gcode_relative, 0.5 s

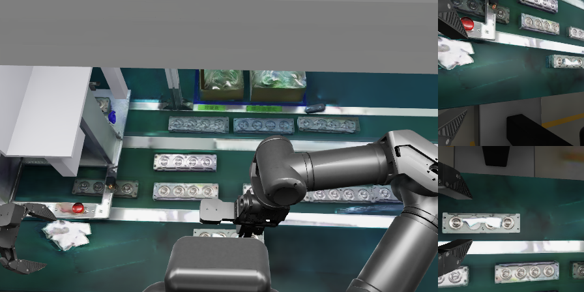R 239 -44 155, -2 18 -98, 100 3 -2, 69. L 190 422 169, 0 -50 -87, -100 0 0, 108. Camera -7 -16 1155, 45 2 -90, 4 -100 -1

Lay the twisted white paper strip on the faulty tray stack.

T1 G91 G1 X1.0 Y-0.8 Z1.4 A0.0 B0.0 C0.0 S70.4
